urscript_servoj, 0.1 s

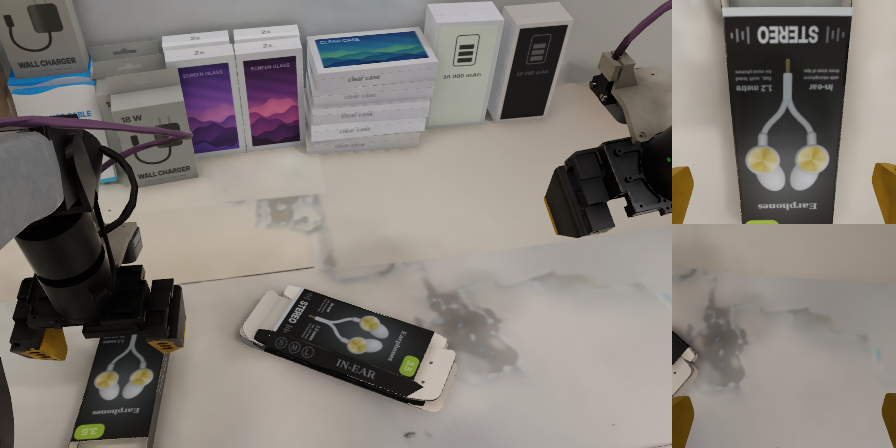R joints -13 67 67 -62 -6 -12, 271 -274 216, 48 -1 -88, 1 -100 2, 93. L joints -6 103 75 -59 1 5, 334 194 81, 5 -3 -100, -18 -98 2, 92. Camera -77 76 620, 68 -18 -71, -25 -97 0
servoj([-0.2222, 1.1738, 1.1740, -1.0828, -0.0970, -0.2123]) # right
rq_move(1) # right
servoj([-0.0996, 1.7958, 1.3144, -1.0361, 0.0229, 0.0849]) # left
rq_move(3) # left

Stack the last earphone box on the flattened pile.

rq_move(0) # right
servoj([-0.1090, 1.7884, 1.3138, -1.0398, 0.0185, 0.0826]) # left
rq_move(0) # left
